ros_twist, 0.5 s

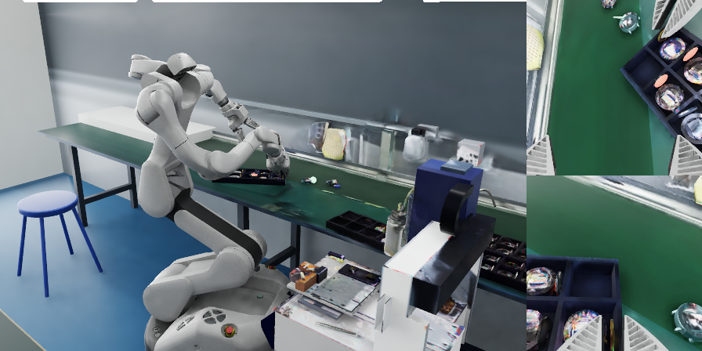R 293 392 50, -7 73 -68, 98 19 10, 18. L 115 504 163, 54 28 -79, -31 -81 -50, 119. Camera 921 -1608 806, -32 88 -34, 94 34 0

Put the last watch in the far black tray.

right_twist: {linear: {x: 0.056, y: -0.049, z: 0.085}, angular: {x: 0.00, y: -0.03, z: -0.08}}
right_gripper: {position: 0.018}
left_twist: {linear: {x: 0.000, y: 0.000, z: 0.000}, angular: {x: 0.00, y: 0.00, z: 0.00}}
left_gripper: {position: 0.119}
